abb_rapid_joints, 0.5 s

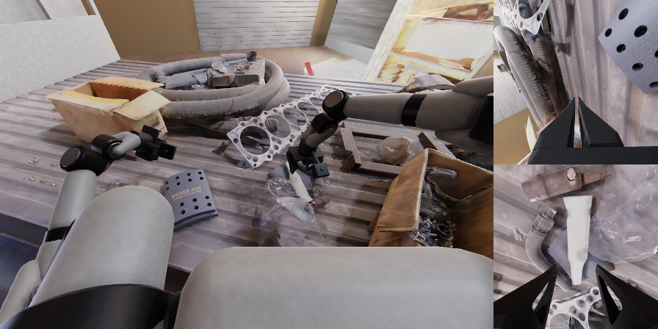R joints -70 35 -75 -77 -53 -61 -43, 483 -138 78, 1 0 -100, -22 98 0, 61. L joints 11 43 34 -116 -27 -35 -70, 533 343 145, 63 -32 -71, -63 32 -71, 5. Torso joints 440. Base. Camera 65 61 536, 70 0 -72, 0 -100 0
T_ROB_R: MoveAbsJ [-70.3,35.3,-74.5,-77.1,-52.9,-60.9,-43.1], vmax, fine, tool0;
T_ROB_R: g_MoveTo 60.9;
T_ROB_L: MoveAbsJ [10.5,43.5,34.1,-116.4,-26.8,-35.4,-69.7], vmax, fine, tool0;
T_ROB_L: g_MoveTo 4.5;
Set_torso [440.0];
Set_base [0.0,0.0,0.0];

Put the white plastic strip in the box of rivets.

T_ROB_R: MoveAbsJ [-65.3,30.4,-71.0,-70.3,-60.5,-61.9,-40.1], vmax, fine, tool0;
T_ROB_R: g_MoveTo 62.3;
T_ROB_L: g_MoveTo 5.0;
